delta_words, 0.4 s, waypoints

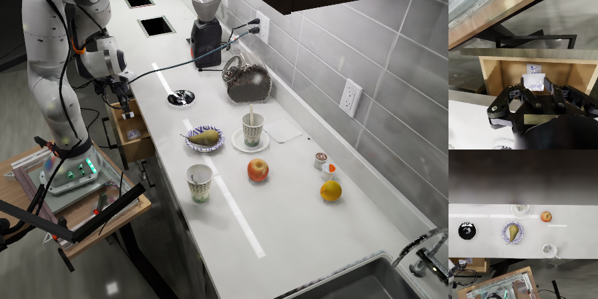R -443 920 1213, 10 98 -18, -41 20 89, 56. Camera 876, 0 68 73, 100 0 0

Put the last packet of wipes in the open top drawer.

R left 1 down 55 away 5 cw 1 tipleft 1 close 41
